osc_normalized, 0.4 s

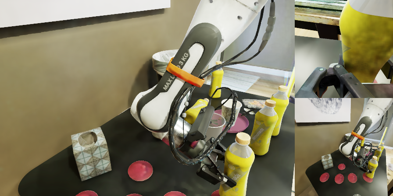R 300 152 119, -83 -23 -50, -25 97 -4, 60. Camera 219 573 564, 61 -65 -46, -75 -66 -5

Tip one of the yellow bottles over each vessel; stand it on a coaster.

[0.000, 0.000, -0.059, -0.001, 0.006, 0.008, 0.52]
